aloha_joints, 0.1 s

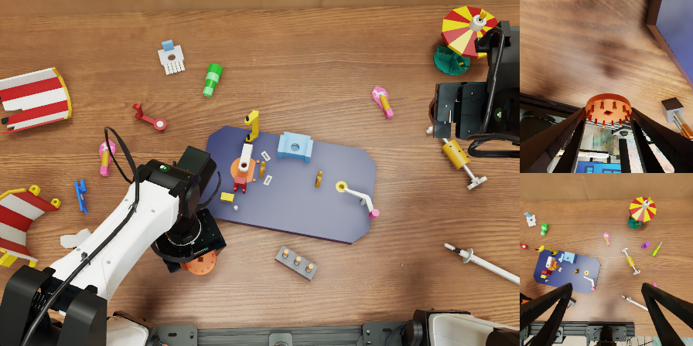R joints -1 83 108 -87 -1 0, 304 -253 348, 48 0 -88, -1 -100 0, 92. L joints -23 85 50 -67 12 -48, 153 146 72, -29 -11 -95, 44 -90 -2, 57. Camera 30 36 886, 33 -1 -94, -2 -100 0
[-0.406, 1.492, 0.864, -1.161, 0.213, -0.836, 0.62, -0.015, 1.442, 1.890, -1.520, -0.012, 0.001, 1.00]

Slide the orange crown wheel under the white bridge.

[-0.337, 1.563, 1.034, -1.198, 0.247, -0.974, 0.19, -0.015, 1.442, 1.890, -1.520, -0.012, 0.001, 1.00]
